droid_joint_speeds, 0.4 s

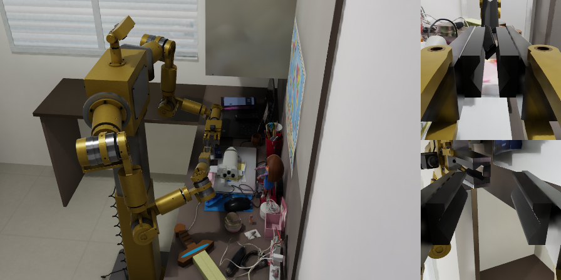R joints -85 79 85 -105 70 78 27, 317 32 139, 1 92 -40, 0 -40 -92, 35. L joints -84 -89 77 -80 90 -87 -74, 316 109 121, 0 -100 -3, -100 0 -1, 8. Camera 485 -1560 1322, -8 82 -56, 100 10 0

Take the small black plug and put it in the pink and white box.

[0.03, 0.12, -0.09, 0.11, -0.12, -0.07, -0.04, 0.62, 0.00, 0.00, 0.00, 0.00, 0.00, 0.00, 0.00, 0.95]
